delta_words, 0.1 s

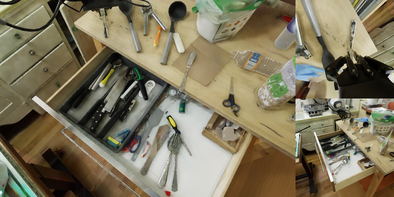R -204 582 731, -4 97 25, -98 1 -20, 19. Camera 850, 0 89 45, 100 0 0

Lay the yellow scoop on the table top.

R right 3 up 16 near 45 tipaway 2 cw 7 tipleft 4 close 1
